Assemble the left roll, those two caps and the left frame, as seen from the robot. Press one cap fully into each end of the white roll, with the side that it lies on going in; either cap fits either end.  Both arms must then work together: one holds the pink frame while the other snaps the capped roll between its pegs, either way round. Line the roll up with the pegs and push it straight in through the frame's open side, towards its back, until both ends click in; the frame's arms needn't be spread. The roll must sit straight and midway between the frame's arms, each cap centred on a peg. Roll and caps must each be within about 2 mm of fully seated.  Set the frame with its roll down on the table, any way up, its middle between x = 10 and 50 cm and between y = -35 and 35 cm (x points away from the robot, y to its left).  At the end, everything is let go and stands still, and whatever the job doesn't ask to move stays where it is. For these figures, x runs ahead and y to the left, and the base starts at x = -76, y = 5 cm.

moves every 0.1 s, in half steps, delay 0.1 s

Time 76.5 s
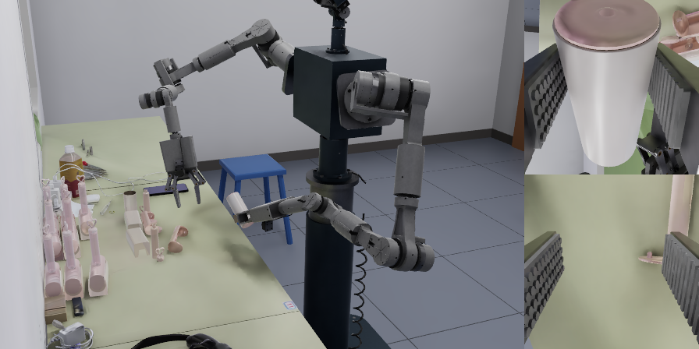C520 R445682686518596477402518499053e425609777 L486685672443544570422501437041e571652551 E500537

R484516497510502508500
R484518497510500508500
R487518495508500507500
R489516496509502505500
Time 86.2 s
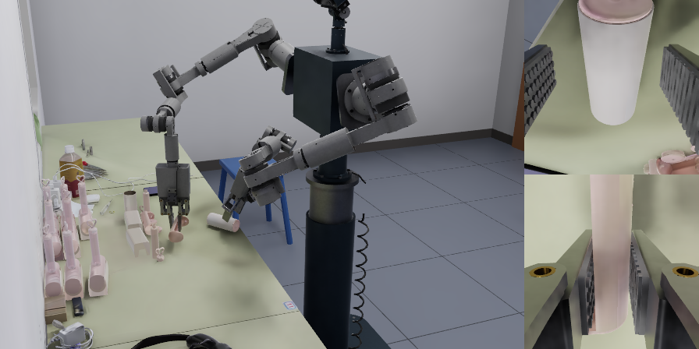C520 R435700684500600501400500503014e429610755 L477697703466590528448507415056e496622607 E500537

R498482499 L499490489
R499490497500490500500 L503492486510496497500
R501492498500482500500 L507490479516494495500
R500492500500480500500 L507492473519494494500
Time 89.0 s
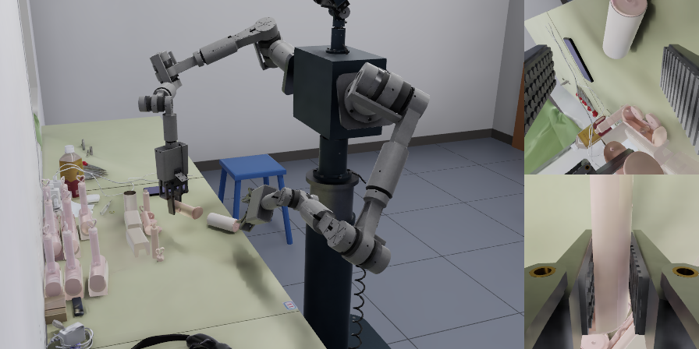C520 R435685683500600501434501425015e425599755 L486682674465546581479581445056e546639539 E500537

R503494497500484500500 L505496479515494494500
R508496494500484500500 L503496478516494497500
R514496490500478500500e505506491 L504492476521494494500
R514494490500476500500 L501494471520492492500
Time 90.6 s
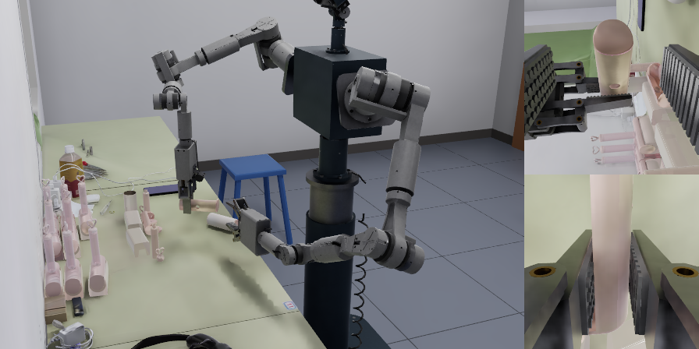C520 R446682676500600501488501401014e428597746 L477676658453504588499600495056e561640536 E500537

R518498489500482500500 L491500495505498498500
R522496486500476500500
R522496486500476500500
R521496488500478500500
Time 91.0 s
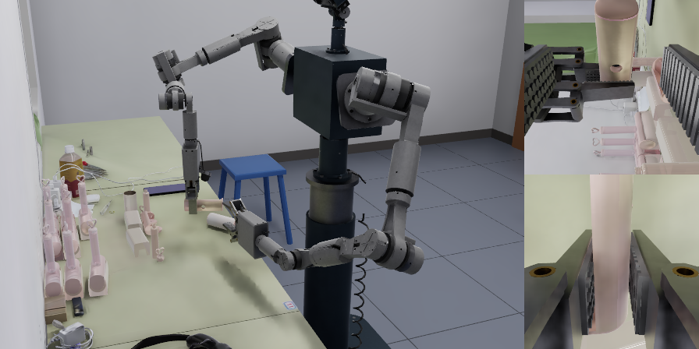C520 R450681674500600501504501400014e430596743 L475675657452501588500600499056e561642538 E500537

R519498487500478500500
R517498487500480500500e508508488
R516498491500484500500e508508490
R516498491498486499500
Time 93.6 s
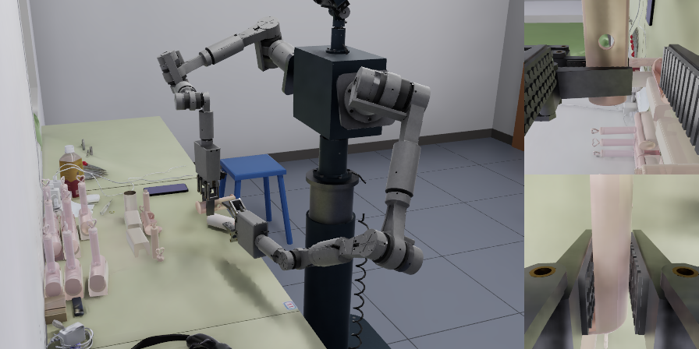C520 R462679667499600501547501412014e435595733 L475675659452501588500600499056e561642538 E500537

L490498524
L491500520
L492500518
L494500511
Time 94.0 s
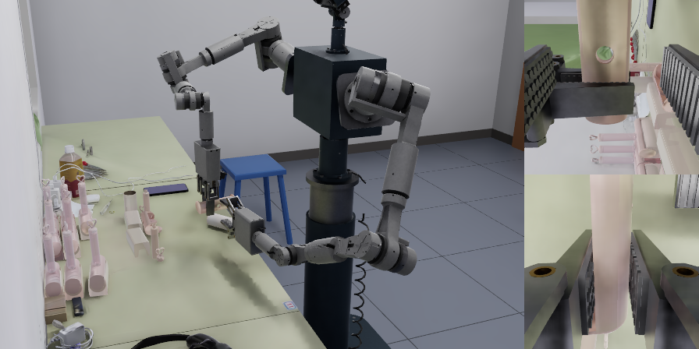C520 R462679667499600501547501412014e435595733 L473675664452501588501600500056e559645542 E500537

L495500509499500502496
L494500513
L493498514
L494500513
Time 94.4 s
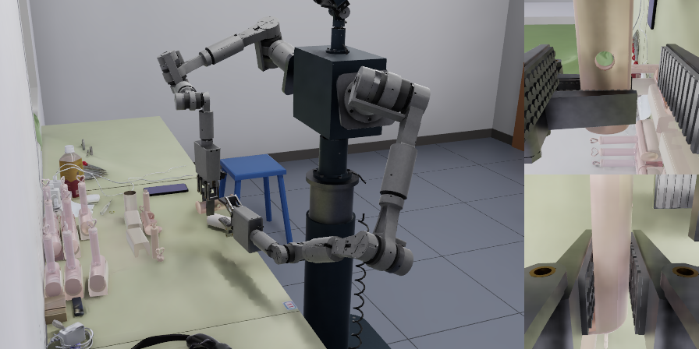C520 R462679667499600501547501412014e435595733 L471675666452501588500600499053e557646544 E500537

L494500511
L495500509
L495500509
L497500509
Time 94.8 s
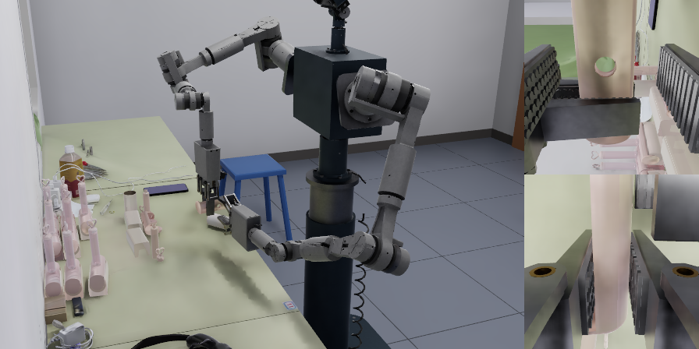C520 R462679667499600501547501412014e435595733 L470675669452501588500600499053e556647545 E500537

L498500506
L496500505
L496500507
L496500507
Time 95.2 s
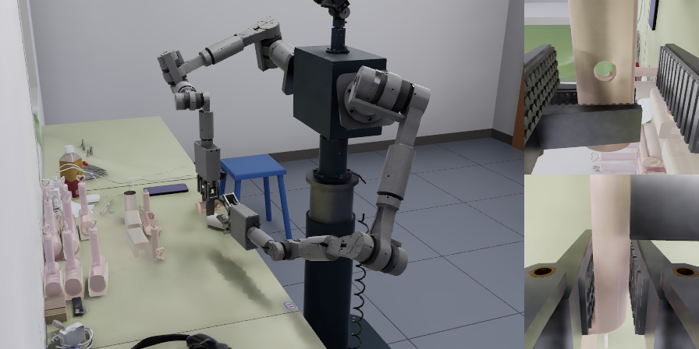C520 R462679667499600501547501412014e435595733 L470675670452501588500600499053e556648547 E500537

L496500507
L496500507
L497500508
L495500509
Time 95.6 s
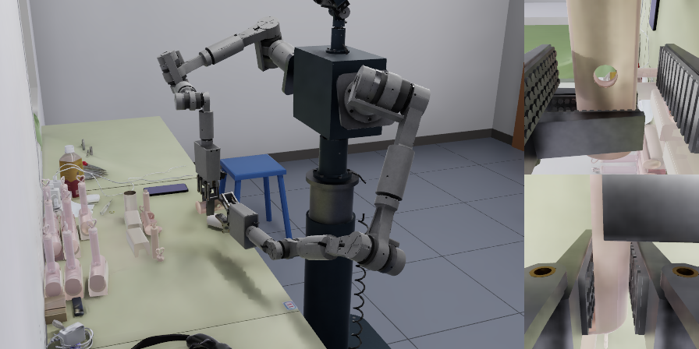C520 R462679667499600501547501412014e435595733 L469675672452501588500600499053e555648548 E500537

L495500509
L498500506
L499502502500500500491
L498502499500500500491
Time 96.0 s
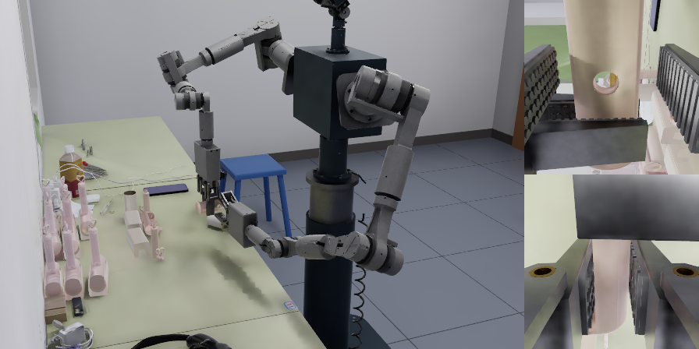C520 R462679667499600501547501412014e435595733 L468675673452501588500600499052e554649549 E500537

L500500500500500500483
L500500500500500500483e509506503
L500502500500500500483
L501500498500498500483
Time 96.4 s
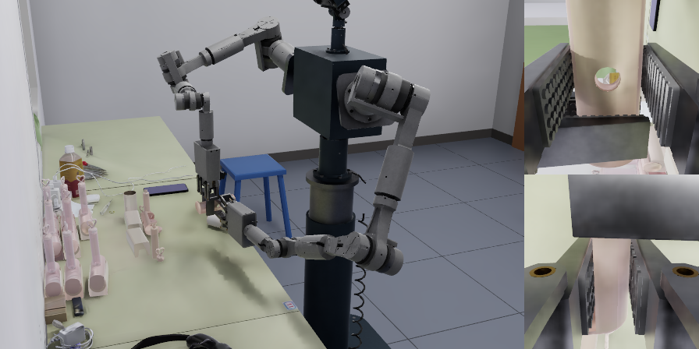C520 R462679667499600501548501412014e435595733 L468675673452501588500600499035e554649549 E500537

L501500498500500500491
L500500500500500500491
L502502501500500500491
hold
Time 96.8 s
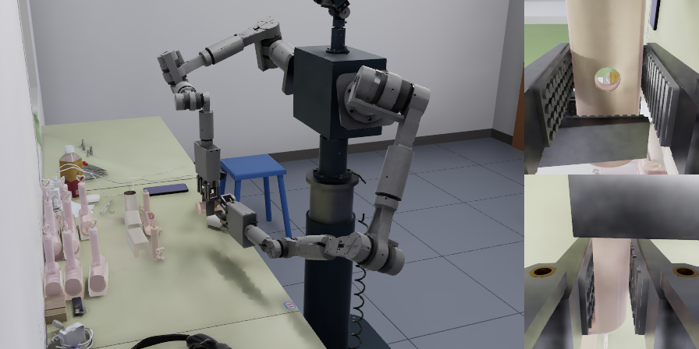C520 R462679667499600501548501412014e435595733 L468675673452501588500600499035e555649549 E500537

hold
hold
R500500500501500498514
R500500500500500500514
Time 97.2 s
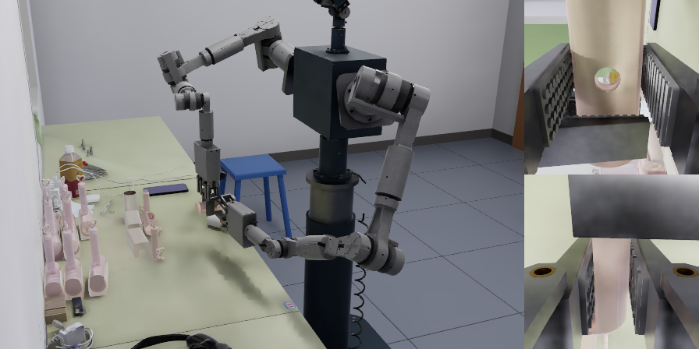C520 R462679667499600501547501412015e435595733 L468675673452501588500600499035e555649550 E500537

R500502500500500500512
hold
hold
hold
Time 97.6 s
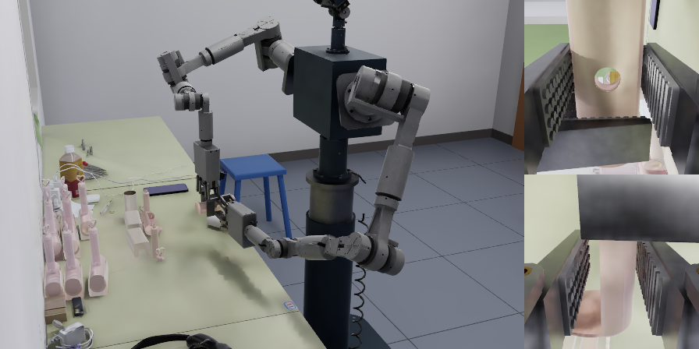C520 R462679667499600502548502412026e435595733 L467675673452501588500600499035e555649550 E500537

hold
R500488500
R500476500
R501472498
R499472497
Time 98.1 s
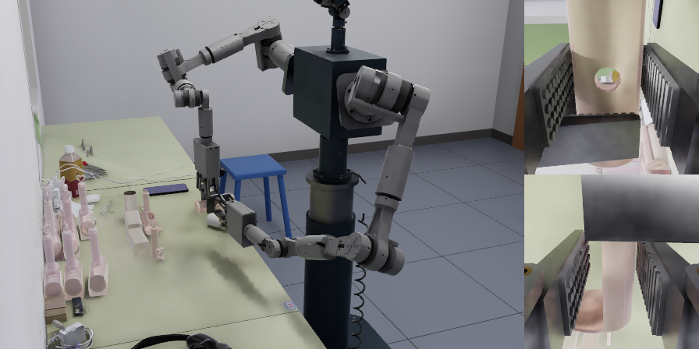C520 R462676667500600502548502412026e434594733 L467674672451500587499600500035e555649550 E500537

R498476499
R500480506500502500500
R501478511500506500500
R502476513499508502500
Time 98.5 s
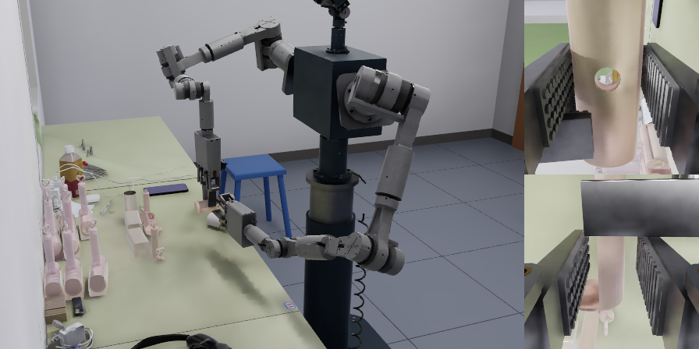C520 R463671667500600501547501412026e434591733 L467674672451500587499600500035e555649550 E500537

R501484509
R501496515500506500508
R502502524500512500508
R504502527500514500506
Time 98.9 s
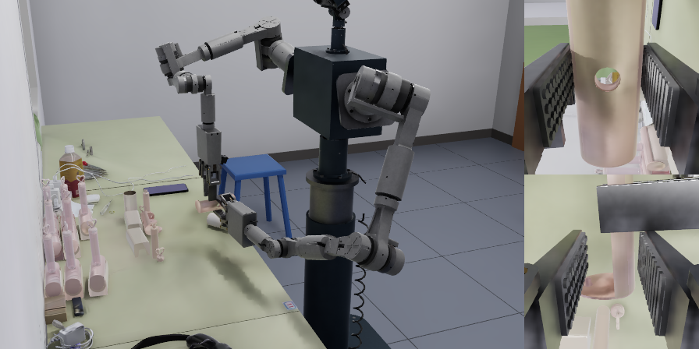C520 R463668670499600500540500409030e432590735 L468675673452500588499600499035e555650550 E500537

R505502527500514500500
R504502518501506498500
R502504520501506498506
R504506525500512500506
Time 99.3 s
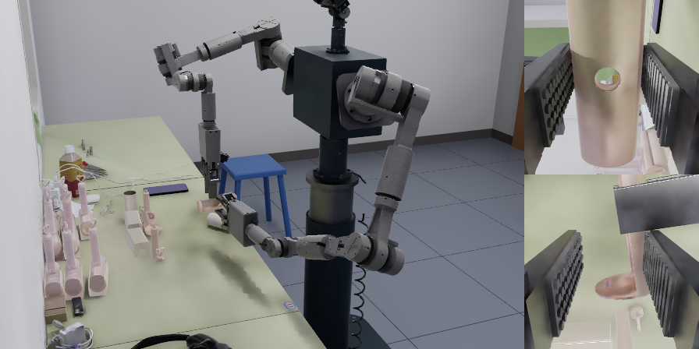C520 R463667674500600499530499405034e430591739 L469675674453500588499600500035e555650550 E500537

R507508530502512501505
R507508530502510501500
R505506529500508500500 L495500496
R507506530501508498504e495520520 L495498496
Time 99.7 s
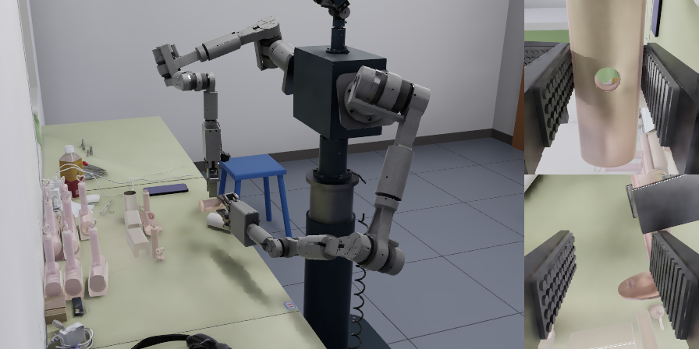C520 R464668678499600498519498402041e429592742 L470675675453500588498600499035e555650550 E500537

R508508532503510499500e496522518 L495500496
R508510532503510499500 L493500496
R507508534503510499500 L494498494
R511510535503508499500 L489498490
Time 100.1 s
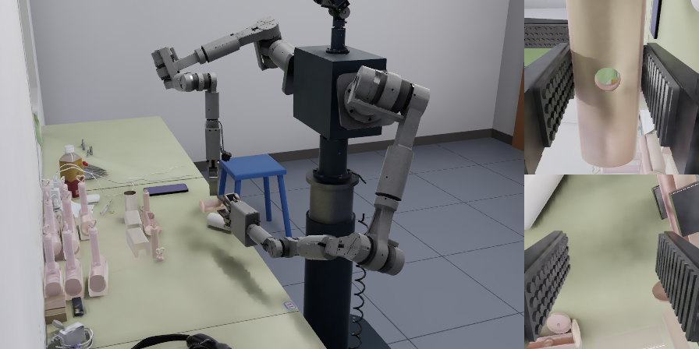C520 R466670686499600500510500400046e428595746 L468675674453500588500600500035e555650550 E500537

R506506525500512500505
R504506527500514500505
R504506527500514500505
R504506527500514500500
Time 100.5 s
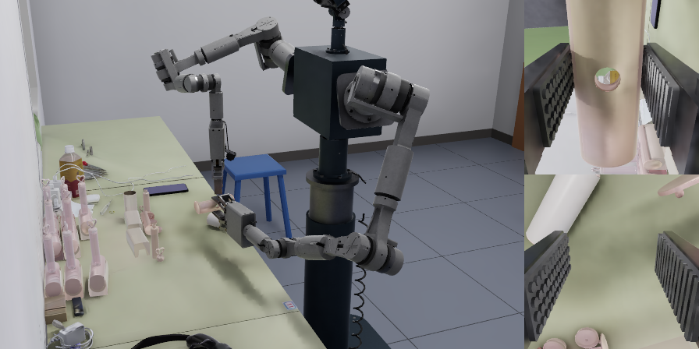C520 R468671692500600500501500400047e427597751 L467675673451500587500600500035e555650550 E500537

R504506525500512500500
R504508525502512501507
R504510527502514501507
R504510527500514500506
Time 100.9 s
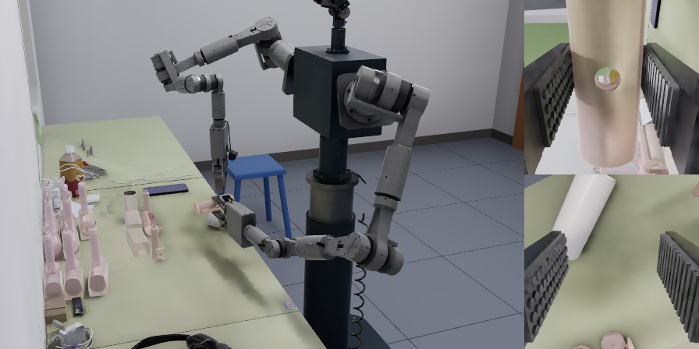C520 R469672697500600500490500400050e426599754 L467675673451500587500600500035e555650550 E500537

R504510527500514500500
R504508520500510500500
R501516515500512500506e495494515
R499522515500516500506e495496515
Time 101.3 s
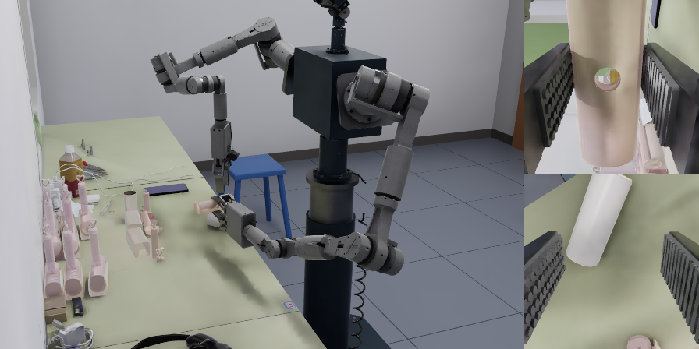C520 R470675702500600500480500402053e425601758 L467675673451500587500600500035e555650550 E500537

R496524518502516501505
R499524516500516500500
R501516511500508500500
R500516506500508500506
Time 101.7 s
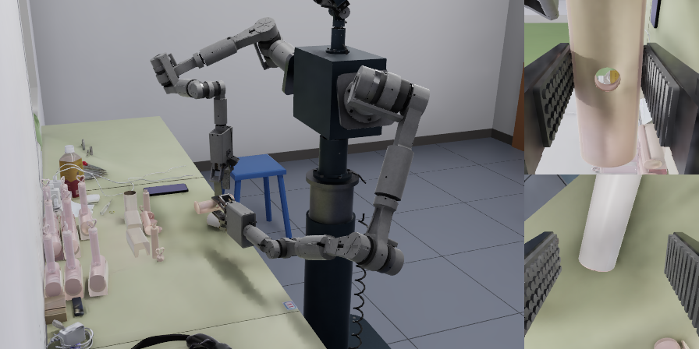C520 R470679705500600501469501405056e425602761 L467675673451500587500600500035e555650550 E500537

R498522506500512500506
R497524508501512498505e497500508
R498522506500510500500e498496506
R496520507502508501500
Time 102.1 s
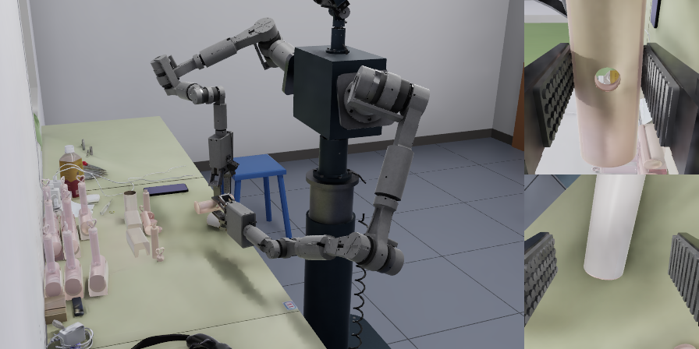C520 R469684706500600500461500408060e425603763 L467675673451500587500600500035e555650550 E500537

R500516506500508500500
R499514504500508500500
R499512504500506500506
R499512504500506500506e497494501
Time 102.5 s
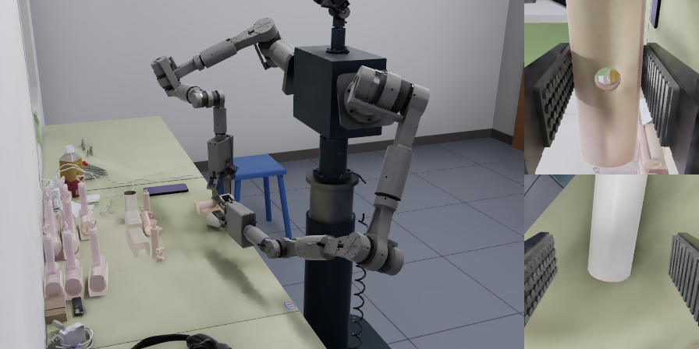C520 R469686707500600500456500410060e425604764 L467675673451500587500600500035e555650550 E500537

R499512504502506501506e496492499
R496510505
R499510504500504500500
R499510504
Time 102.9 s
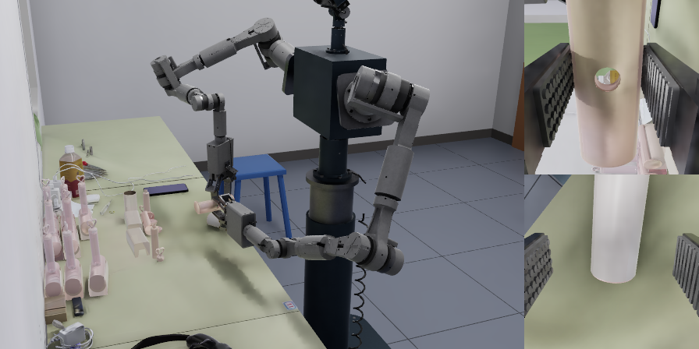C520 R469689707500600501452501412064e425604765 L467675673451500587500600500035e555650550 E500537

R499510504500504500500
R499510502500506500500
R499510502e496490499
R499508504500504500500e494486498
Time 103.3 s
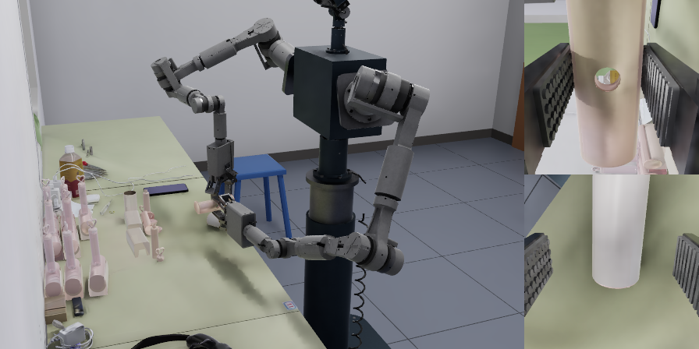C520 R469691708500600500449500414064e425605765 L467675673451500587500600500035e555650550 E500537

R496508505502504501500
R497508501500504500500
R499510502500504500500
R499510504500504500500
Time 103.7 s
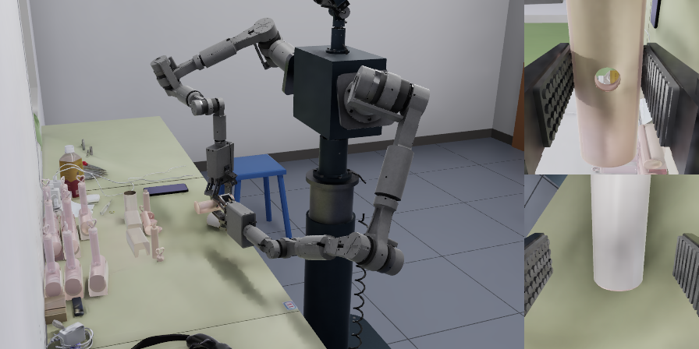C520 R469692708500600501446500416064e425604765 L467675673451500587500600500035e555650550 E500537

R499506502
Re497492497
Re497492497
hold
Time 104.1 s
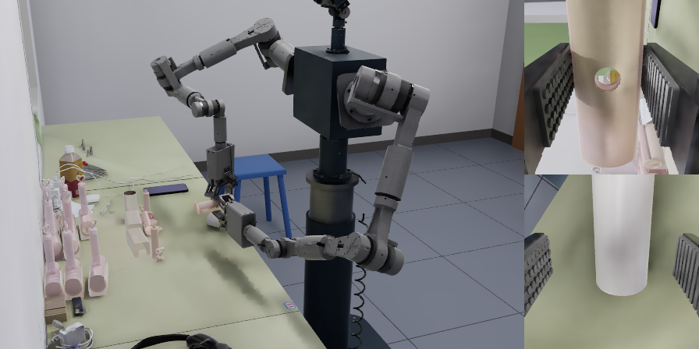C520 R469694708500600500445500416064e425604766 L467675673451500587500600500035e555650550 E500537

hold
hold
R499510497
R497518495
R497520495
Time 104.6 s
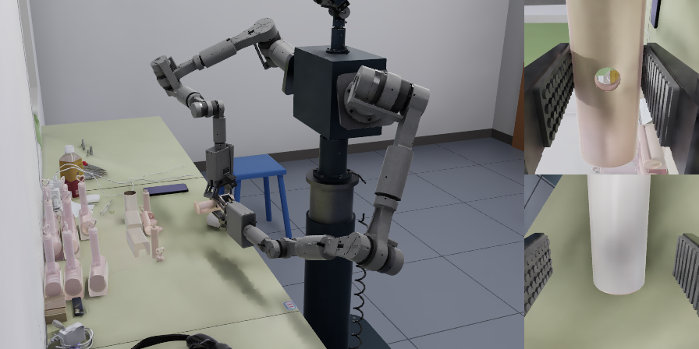C520 R468695708500600500445500417064e425605766 L467675673451500587500600500035e555650550 E500537

R497520495
R499516497
R501510498
R500510500
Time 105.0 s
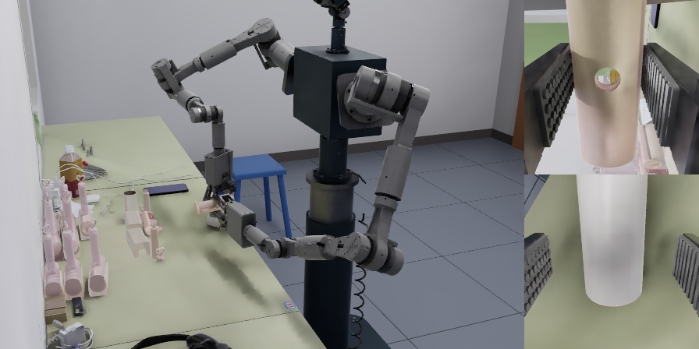C520 R467698707500600501444500417064e426606766 L467675673451500587500600500035e555650550 E500537

R498512499e499494496
R498514499e498494493
R498512499
R500510500
